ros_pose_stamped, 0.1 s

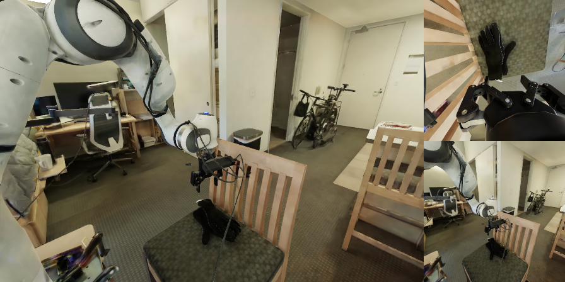R 567 113 187, -2 1 -100, -99 16 2, 88. Camera 162 -405 658, 61 71 -34, 75 -66 -3
pose: {position: {x: 0.5667, y: 0.1127, z: 0.1868}, orientation: {x: 0.650, y: -0.760, z: -0.011, w: 0.002}}
gripper: {position: 0.0876}

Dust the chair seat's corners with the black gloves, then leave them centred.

pose: {position: {x: 0.5839, y: 0.1093, z: 0.1561}, orientation: {x: 0.692, y: -0.722, z: -0.004, w: 0.001}}
